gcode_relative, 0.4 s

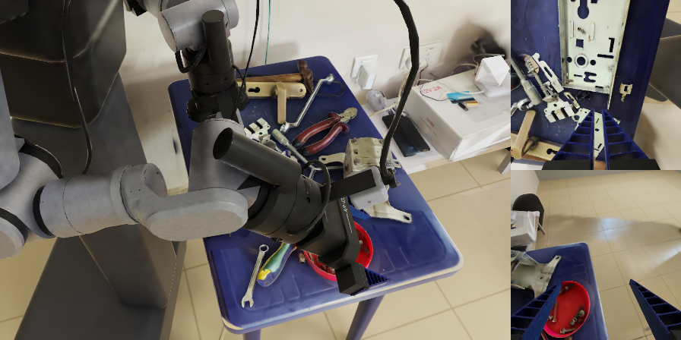R 441 -218 161, 81 12 -58, 15 -99 1, 103. L 174 96 59, 8 0 -100, -92 -38 -7, 13. Camera 283 -532 705, -4 64 -77, 100 6 0

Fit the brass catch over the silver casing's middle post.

T2 G91 G1 X-18.4 Y-10.4 Z-7.9 A2.1 B3.0 C-3.1 S12.8
